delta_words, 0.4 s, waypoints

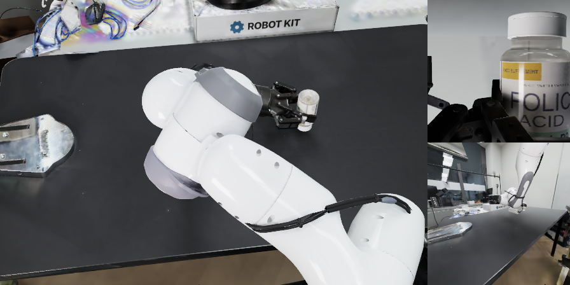R 239 1067 965, 96 27 1, -1 0 100, 50. Camera 1156, 0 78 63, 100 0 0

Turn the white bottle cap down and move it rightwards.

R right 17 up 5 away 4 tipaway 1 cw 2 tipleft 25 close 39
